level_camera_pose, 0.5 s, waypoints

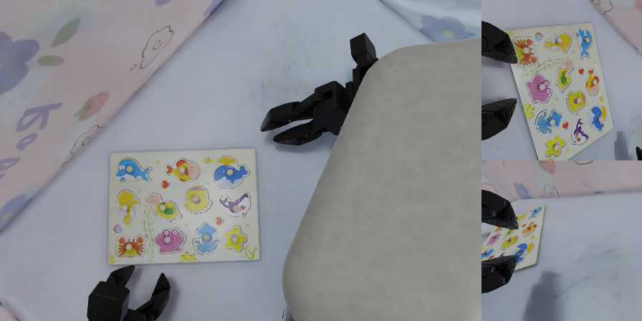R 59 797 205, -76 64 -14, 65 70 -31, 37. L -174 818 -58, 14 81 57, 97 1 -25, 50. Camera 883, 0 98 19, 100 0 0
R515699301424564486565570469037 L457704236514581557597501475050

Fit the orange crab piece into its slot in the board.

R515699301424564486565570469038 L460703232513581557598500478055
